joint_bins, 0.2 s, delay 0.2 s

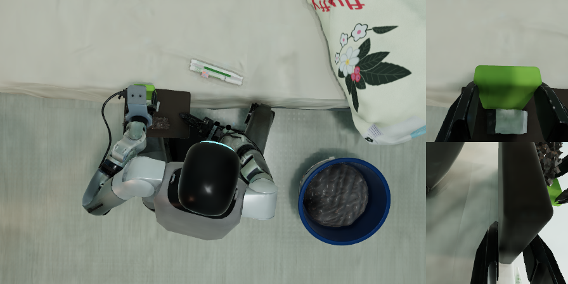R joints -39 -4 52 62 -97 -23 -54, 153 112 440, 23 97 -4, 8 2 100, 20. L joints 20 34 3 -42 -48 26 32, 192 231 530, 77 16 -61, 19 -98 -1, 50. Camera 145 3 1895, -3 0 -100, 25 -97 -1

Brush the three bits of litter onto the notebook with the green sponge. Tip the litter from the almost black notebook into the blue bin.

132 120 127 117 129 126 130 0 103 134 131 130 113 144 138 31
